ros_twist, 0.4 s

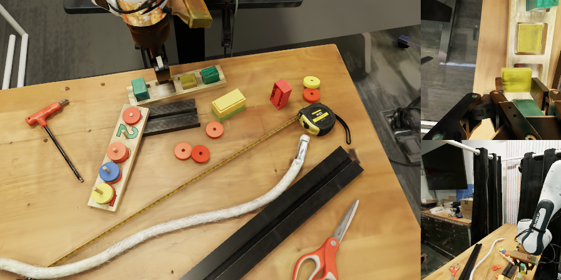R 421 -10 45, -2 4 -100, 95 30 -1, 33. Camera 869 92 601, -46 0 -89, 0 100 0

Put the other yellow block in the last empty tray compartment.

twist: {linear: {x: -0.003, y: 0.002, z: -0.017}, angular: {x: 0.01, y: 0.01, z: -0.01}}
gripper: {position: 0.000}
